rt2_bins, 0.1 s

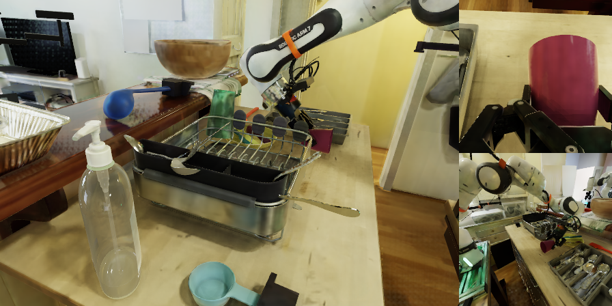R 489 -243 48, -74 3 -68, -1 100 6, 65. Camera 408 601 389, 36 -82 -44, -91 -42 3

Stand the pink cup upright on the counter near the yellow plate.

0 128 128 127 128 129 129 179
